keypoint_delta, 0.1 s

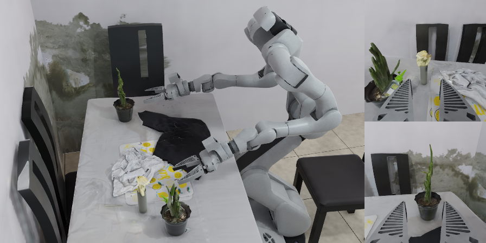R -194 1137 1902, -97 25 0, 0 0 100, 94. L -15 1136 1269, -89 38 -25, -27 -1 96, 74. Camera 1294, 0 56 83, 100 0 0

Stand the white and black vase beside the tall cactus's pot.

R500500500500499505500500496 L447532489501504486512503489
